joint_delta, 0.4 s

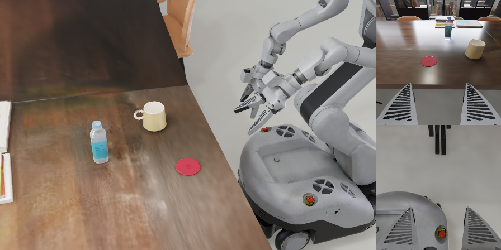R joints -81 1 0 -102 -1 -54 0, 256 -232 -217, 29 -1 -96, -1 -100 1, 119. L joints 81 0 0 -144 0 59 0, 480 230 116, 80 0 -60, 0 -100 0, 119. Base. Camera 1139 1698 1408, -23 -74 -63, -96 29 0

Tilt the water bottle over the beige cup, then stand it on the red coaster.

R500500500500500500500500 L500500500500500500500499 B513500500
